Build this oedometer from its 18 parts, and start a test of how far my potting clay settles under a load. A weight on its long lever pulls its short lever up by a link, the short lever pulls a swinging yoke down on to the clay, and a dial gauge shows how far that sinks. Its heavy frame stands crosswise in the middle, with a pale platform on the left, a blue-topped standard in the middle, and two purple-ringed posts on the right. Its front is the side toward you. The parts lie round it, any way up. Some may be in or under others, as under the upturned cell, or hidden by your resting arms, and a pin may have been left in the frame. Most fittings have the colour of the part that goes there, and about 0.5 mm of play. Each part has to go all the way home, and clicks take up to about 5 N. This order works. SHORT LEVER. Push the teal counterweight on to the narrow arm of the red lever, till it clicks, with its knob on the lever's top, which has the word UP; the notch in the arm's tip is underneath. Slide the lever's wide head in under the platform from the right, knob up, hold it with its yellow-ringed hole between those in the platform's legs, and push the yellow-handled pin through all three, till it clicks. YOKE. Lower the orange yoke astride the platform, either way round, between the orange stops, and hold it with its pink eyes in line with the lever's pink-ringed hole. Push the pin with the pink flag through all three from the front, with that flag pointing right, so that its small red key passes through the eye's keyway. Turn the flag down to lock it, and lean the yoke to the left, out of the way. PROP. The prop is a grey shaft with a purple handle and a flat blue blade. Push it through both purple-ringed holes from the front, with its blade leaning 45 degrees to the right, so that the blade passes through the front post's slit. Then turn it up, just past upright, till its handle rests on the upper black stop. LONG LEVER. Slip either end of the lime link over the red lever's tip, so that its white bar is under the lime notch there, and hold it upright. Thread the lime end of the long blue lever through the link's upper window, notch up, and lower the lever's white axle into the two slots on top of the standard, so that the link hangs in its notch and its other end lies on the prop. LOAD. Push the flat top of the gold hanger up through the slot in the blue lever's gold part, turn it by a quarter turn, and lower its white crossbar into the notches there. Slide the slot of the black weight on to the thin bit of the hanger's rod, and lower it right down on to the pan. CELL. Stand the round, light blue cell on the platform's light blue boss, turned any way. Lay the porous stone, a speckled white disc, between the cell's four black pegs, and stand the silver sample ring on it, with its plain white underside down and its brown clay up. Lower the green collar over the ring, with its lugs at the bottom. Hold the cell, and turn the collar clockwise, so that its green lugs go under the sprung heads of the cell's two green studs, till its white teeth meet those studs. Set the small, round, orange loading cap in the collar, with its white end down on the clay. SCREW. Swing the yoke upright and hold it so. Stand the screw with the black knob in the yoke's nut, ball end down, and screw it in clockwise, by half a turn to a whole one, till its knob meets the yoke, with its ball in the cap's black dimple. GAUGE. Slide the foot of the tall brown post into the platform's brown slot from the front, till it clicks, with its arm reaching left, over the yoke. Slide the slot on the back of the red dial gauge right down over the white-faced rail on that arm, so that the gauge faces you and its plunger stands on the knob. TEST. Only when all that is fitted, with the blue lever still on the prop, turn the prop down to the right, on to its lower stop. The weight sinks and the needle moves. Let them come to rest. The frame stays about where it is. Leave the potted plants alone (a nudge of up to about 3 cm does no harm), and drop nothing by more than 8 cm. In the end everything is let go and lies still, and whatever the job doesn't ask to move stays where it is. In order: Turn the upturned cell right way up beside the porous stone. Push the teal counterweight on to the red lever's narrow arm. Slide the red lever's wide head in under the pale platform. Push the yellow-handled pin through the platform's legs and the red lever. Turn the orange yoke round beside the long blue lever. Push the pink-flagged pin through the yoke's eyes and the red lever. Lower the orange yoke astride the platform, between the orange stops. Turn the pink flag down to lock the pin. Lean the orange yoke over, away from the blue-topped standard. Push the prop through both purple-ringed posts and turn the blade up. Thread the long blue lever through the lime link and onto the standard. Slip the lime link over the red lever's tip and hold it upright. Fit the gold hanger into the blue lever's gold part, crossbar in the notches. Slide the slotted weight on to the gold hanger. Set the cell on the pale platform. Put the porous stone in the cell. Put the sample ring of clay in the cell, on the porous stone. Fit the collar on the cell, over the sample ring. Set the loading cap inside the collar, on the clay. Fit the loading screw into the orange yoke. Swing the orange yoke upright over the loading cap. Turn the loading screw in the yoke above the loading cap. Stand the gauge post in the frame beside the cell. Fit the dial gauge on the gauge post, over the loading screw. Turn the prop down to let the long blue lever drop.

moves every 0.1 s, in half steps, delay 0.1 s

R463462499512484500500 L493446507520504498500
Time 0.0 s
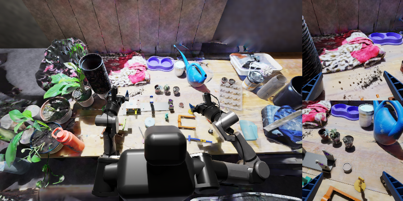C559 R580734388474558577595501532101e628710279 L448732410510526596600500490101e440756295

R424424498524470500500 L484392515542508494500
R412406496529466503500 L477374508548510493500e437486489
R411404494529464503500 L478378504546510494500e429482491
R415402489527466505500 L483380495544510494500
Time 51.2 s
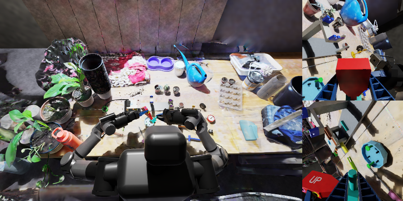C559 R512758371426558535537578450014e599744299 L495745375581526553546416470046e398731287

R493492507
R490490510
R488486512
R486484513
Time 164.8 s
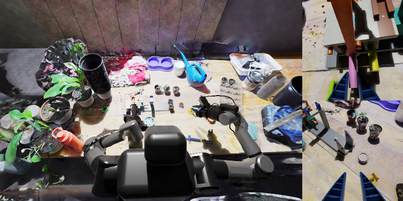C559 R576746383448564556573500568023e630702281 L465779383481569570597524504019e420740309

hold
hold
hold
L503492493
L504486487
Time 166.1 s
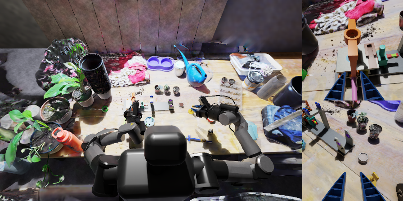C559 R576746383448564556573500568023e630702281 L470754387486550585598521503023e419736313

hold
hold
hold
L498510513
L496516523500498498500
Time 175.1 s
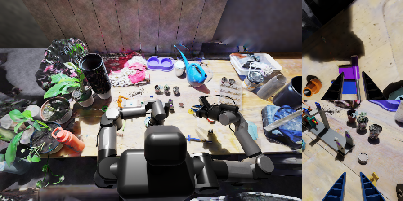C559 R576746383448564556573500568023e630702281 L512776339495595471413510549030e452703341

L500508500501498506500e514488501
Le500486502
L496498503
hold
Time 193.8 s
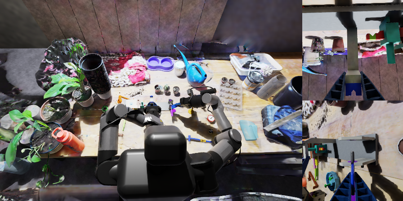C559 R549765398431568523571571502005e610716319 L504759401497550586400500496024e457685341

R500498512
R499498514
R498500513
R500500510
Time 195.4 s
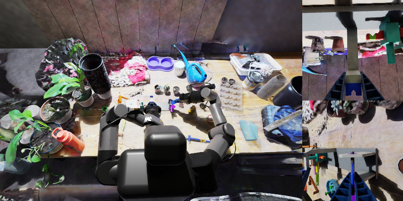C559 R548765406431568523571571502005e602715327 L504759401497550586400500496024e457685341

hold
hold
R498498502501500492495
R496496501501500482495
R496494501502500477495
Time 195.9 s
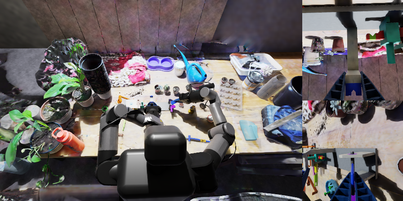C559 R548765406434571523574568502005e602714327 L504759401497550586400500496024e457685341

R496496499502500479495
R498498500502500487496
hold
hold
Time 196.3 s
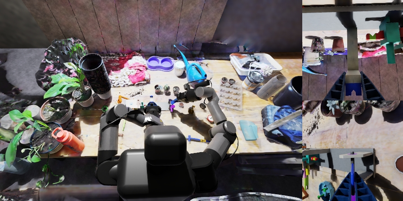C559 R547764406442578524581559502005e602711328 L504759401497550586400500496024e457685341

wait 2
R496498501501500486496 L498500500500500500514
R492494499500500469495 L498500500500500500513
R490494500501498463495 L501494492502500500510
R490494500503498463495 L503490483
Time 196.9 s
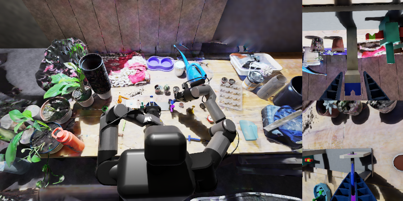C559 R546764406454585524588547502005e601708330 L504759401496550586400500496035e457684341

R490496500502498467495 L505484473
R492498499501498473495 L505480471
R494498499500500480495 L505482475
R496498499501500486496 L505486481
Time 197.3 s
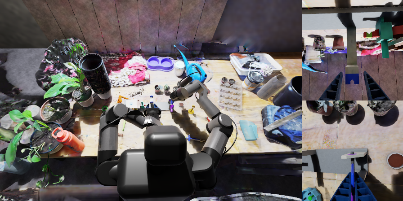C559 R545763406473593525596527502005e595703335 L504756396496550587400500496035e457683341

R494498499502498477495 L502492489
R490498500502498467496 L502496498
R490498500502498465495
R490500500500500467495
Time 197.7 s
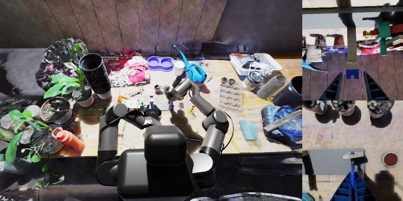C559 R543763406491596526600508503005e589701339 L504755394497550587400500496035e457682341

R494500499500500478495
R494500499502500477495
R492502499501500471495
R494502499500500476496
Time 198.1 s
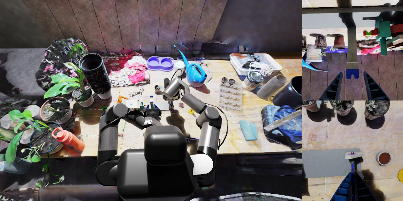C559 R541763406510596526599489503005e579699342 L504755394497550587400500496035e457682341

R498500500500500490495
hold
hold
hold
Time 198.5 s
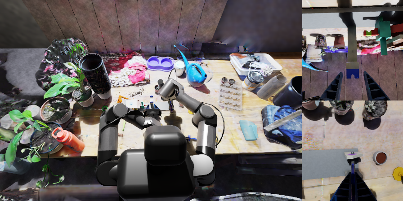C559 R540763406517595526598482503005e574698344 L504755394497550587400500496035e457682341

R502500500500500500514
R500500500500500500509
R500500500500500500506
hold
hold
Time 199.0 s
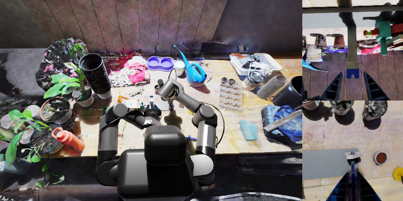C559 R540763406517595526598482503014e574698344 L504755394497550587400500496035e457682341

hold
R499490496 L493498497494484481500
R497480494 L487498496491468461500
R492456489 L483498497491462453500
R489438484 L485500495491464453500
R492458491 L486502492492464455500
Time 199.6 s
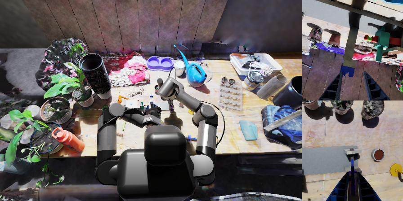C559 R540757404517595526598481503014e574695344 L502754393493556583407527474035e453684341

R496486499e504474499 L488504490492464455500
Re504476499 L490506490492464455500
R505496503 L492506489492464455500
L495506487494462454500
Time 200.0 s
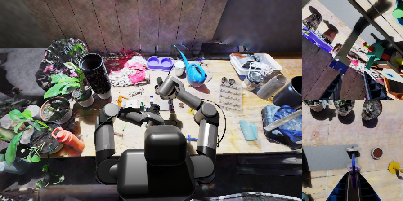C559 R539754403517595526598482503014e574691344 L501754391492563577432554450035e448688341

L495506487494462454500
L499508486492464455500e486508499
Re502482500 L499508486492464455500e486504499
Re502480500 L503506485492464457500
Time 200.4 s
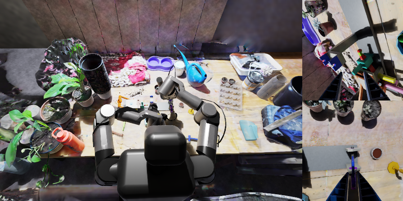C559 R539754403516595526598482503014e575690344 L500755389494569572471568433035e444692341

R505494505 L503508485490464457500
L503506485490462457500
L504504487490462457500
L504506487490462457500e481510495
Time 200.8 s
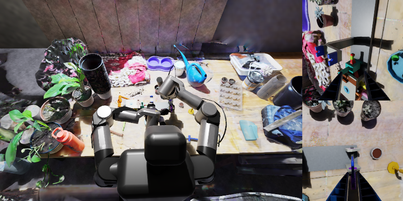C559 R539753404517595526598482503014e575688344 L502756386498575567514566426035e441695340

L502506487490460457500e479506496
Re502482500 L500502490490462459500
Re502482500 L500502490490462459500
R504498501 L498504490488460457500
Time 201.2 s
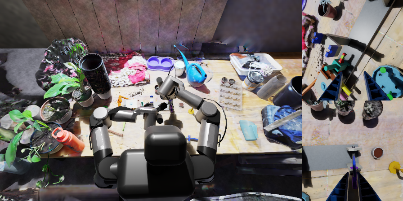C559 R539754404516595526598482503014e575687344 L502756384504578562555550433035e437698339

L498504490488460457500
R480496479493492516500 L493502495488460459500
R459488463485484529500 L491502496487460462500e469514487
R449498453483478538500 L487502498487458462500e469512485
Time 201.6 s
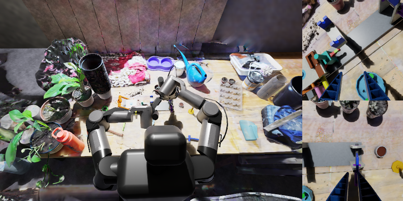C559 R536752401509597523599489508014e578687343 L502756383510581557585523452035e431703337

R443514443482476544500 L486500499487458462500
R453512435482478548500 L482502499487458462500
R463502432485480550500 L480504502487458464500
R487488421487482549500 L474504501487456464500
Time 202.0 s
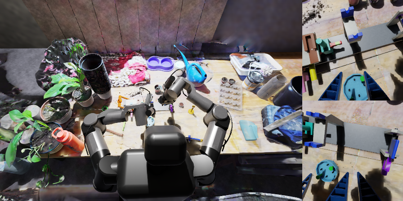C559 R524753389473596510594524525014e590691339 L499756384516583554598492482035e425707333

R508480409487484551500 L472504501487456464500
R541488405491486540510 L466506504487456464500
R565500402495488527510 L464506505488456466500
R578512406499486514505 L456508504488454466500
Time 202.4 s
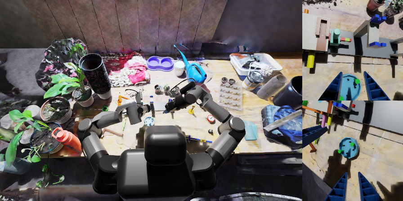C559 R528749371443582499577553535020e610696325 L493756385521582553592466517035e417712328

R583522411503486504500e570492408 L454508502488454466500
R584534417508482497500e557482410 L448510504486454468500
R587540419511478494500 L448508504488454468500
R591546430514474489500 L442508503490452467500
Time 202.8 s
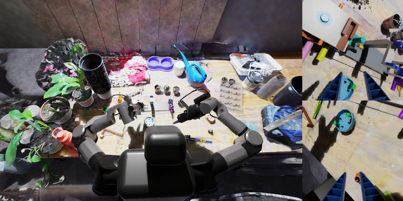C559 R545753354442581496570552550023e624693306 L483757386523582553569448550035e410717320

R594552436519470484500 L437510501488452470500
R592552448523466483500 L433510500488450470500
R593552454523464482500 L433508500490450469500e474528446
R585546466523462480500 L431506499493452471500e475526442
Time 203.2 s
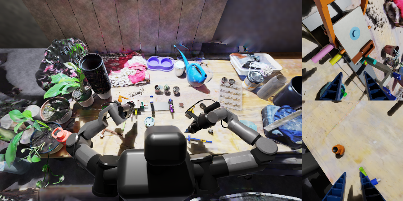C559 R565763344453588498557532575023e628679293 L470758387523580555531440574035e403720310

R580542471521462480500 L428504497494450469500
R573536478521460480500 L424500496494450469500
R572534481519460480500 L424500494495452471500
R558546483515464483500 L426494493497452470500
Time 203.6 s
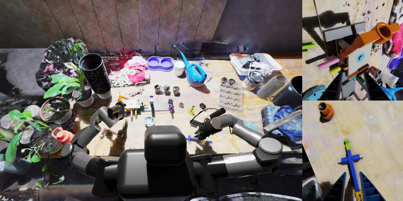C559 R582771340467594502532509594023e627669288 L455758387520578560488442580035e399725299

R550560487514468485500 L426490493498450470500
R522538488505484495500 L426486493500450469500
R502512489 L429486493500452467500
R495502497 L433482492502452467500
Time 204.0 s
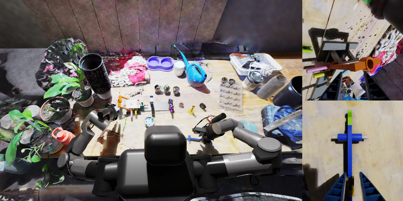C559 R590779338475597504514499599023e627669288 L440755387515574565446450568035e397728288

R495502497 L437480489504452467500
R495502497 L439480487504454465500
R495502497 L441480487504454465500
R496502499 L445480486504454465500
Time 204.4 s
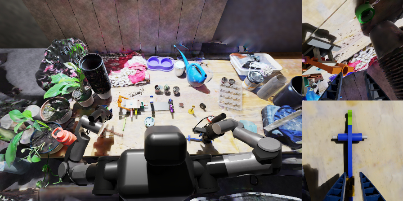C559 R590779338475597504515500599023e627669288 L426751385509569572415468542035e398733279

L450482485505456462500
L452486482507456462500
L453488478505456462500
L456492473505456460500
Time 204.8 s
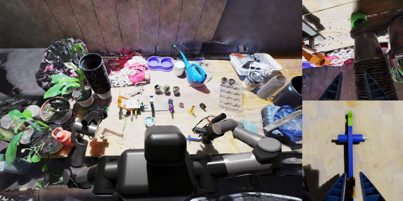C559 R590779338475597504515500599023e627669288 L416747382503565576401494509035e403739274

L458496471507458460500
L459500467507458460500
L457502465507458460500
L476502478504476479500
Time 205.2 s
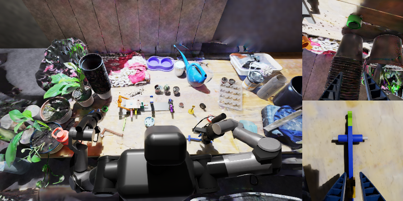C559 R590779338475597504515500599023e627669288 L407746376497561579406525478035e409745270

L492502491499494496500
hold
hold
hold
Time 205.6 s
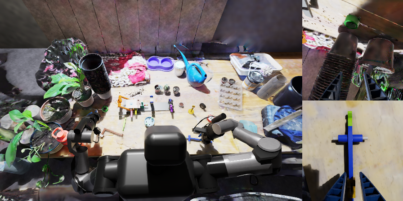C559 R590779338475597504515500599023e627670288 L405746374495560580409530472035e412747268

hold
R493512497
R485524497
R485526495
R491524496
R495520497
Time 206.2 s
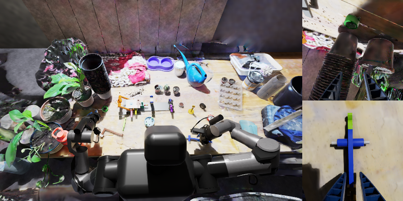C559 R587783338474597505515499599023e628674288 L405746374495561579409530472035e412747268

R497516496
R500510498498500500476
R502504498498500500476
R502500500500500500490
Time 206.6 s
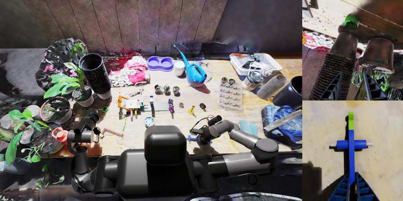C559 R587786338474596504516500599009e629677289 L405746374495561579409530472035e412747268

R502500500500500500493
R502500498500500500492
R502500498500500500493
R502496498
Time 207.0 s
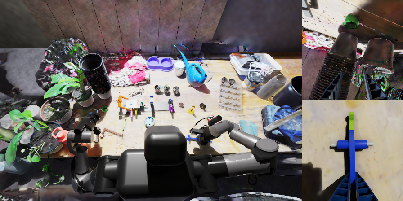C559 R587786338474596504516500599008e629677289 L405746374495561579409530472035e412747268

R502490498
R502476500
R500464502
R501452504
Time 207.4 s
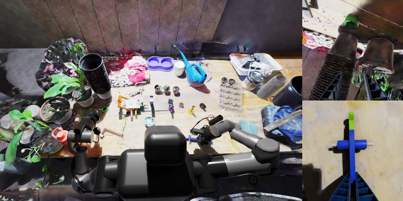C559 R587783337473596503516501599008e628673288 L405746374495561579409530472035e412747268

R501444506
R503464506
R501488504
hold
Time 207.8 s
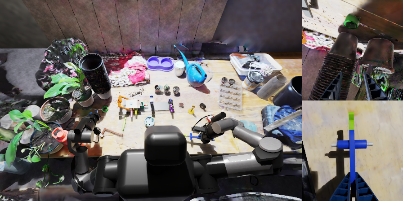C559 R587775337474596504516500599008e626666287 L405746374495561579409530472035e412747268

hold
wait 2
R453486523500508512492 L531498504500522510500
R404472544500516524492 L563494509498546523500
R382464554501510528492 L573498509501552526500
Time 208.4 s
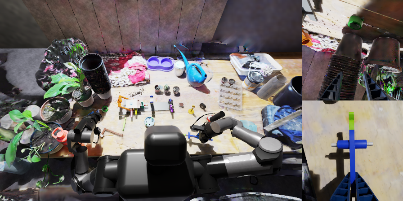C559 R581773340469595504521502598008e627670288 L409745375501560580405524483035e410746268

R384464552499504527492 L572502507502552524500
R382464554495498525492 L574506503504550524500
R380464555494492521492 L573506501506550523500
R376462557494486513492 L577506498510552523500
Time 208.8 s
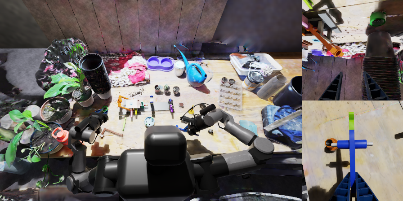C559 R558767349453588501523510597008e627689298 L426744376521560577403505522035e406742268

R378462555491480508492e426592619 L575504496514550522500
R376460555494476501492e402564628 L574506492516548519500
R378460553495476495492 L574506492520550519500e489488496
R379460551499476484492 L572504491524548518500e493492493
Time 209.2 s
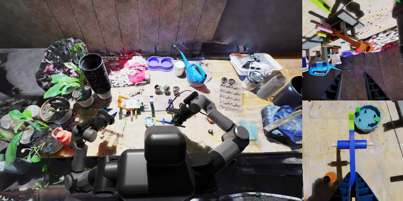C559 R534760360452587489509517598008e611705321 L442744376540555573419484557035e405741268

R381462550502476477492 L569506487526546518500
R379460549507476470492 L570504485529544515500
R381462550512478463492 L568504485531542515500
R426474528508486478492 L567504486535538514500
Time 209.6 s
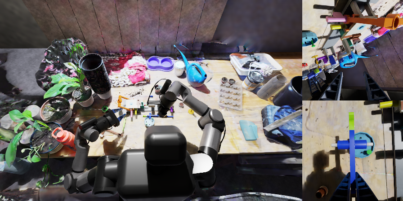C559 R511754371472595485497515599008e583700341 L458744373558547567447459575035e405741267

R473488507503496495492 L565500486539536511500
R504500501e506482501 L564502484540534509500
Re508478501 L560504485542532508500
R504498501 L554508484544528508500
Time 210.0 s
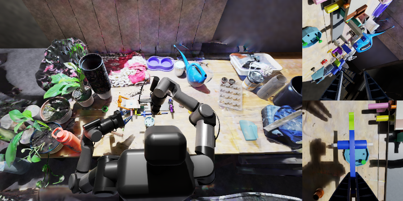C559 R505751373478596486494513599008e570694344 L472743370572533561474431568035e410745267

R500500500 L550508487548524507500
L548514487550520507500
L545516490550516507500
Re504480499 L539528491550510505500
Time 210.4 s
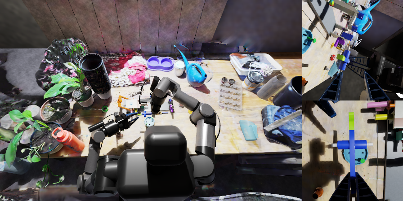C559 R505751373478597486494513599008e571693344 L482744366581516557491408539035e419751265

Re504478499 L537538491552508505500
R505498505 L522528496527504501500
L506510501e504500497
Le493496497
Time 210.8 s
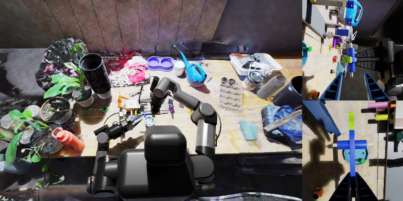C559 R505751373478597486494513599008e571691344 L488749365583503555496401512035e429756263

L500506500
L500504500
L500504500
hold
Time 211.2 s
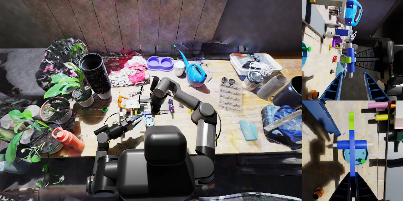C559 R505751373478597486494513599008e571691344 L488749365583503555496401512035e428755263

hold
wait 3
L519502513
L535504524
L527498515
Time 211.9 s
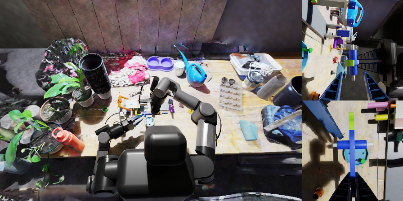C559 R505751373478597486494513599008e571690344 L490750367583504556496401513035e429756264

L523498514
L526500518e493500520
L528498517e490498520
L516500507
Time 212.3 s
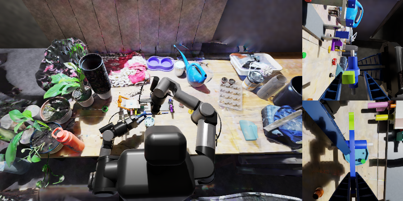C559 R505751373478597486494513599008e571690344 L496750370583503556495401513035e430757268

L514500508
L512500510
L514498510
L514498508
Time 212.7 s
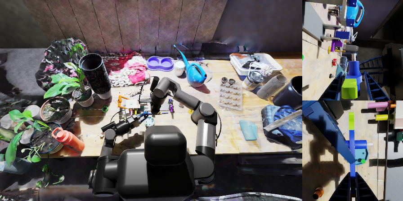C559 R505751373478597486494513599008e571690344 L498751372583504556496401513035e429757270

L509498506e487496508
L509496506e486494511
L511500506
L509498504
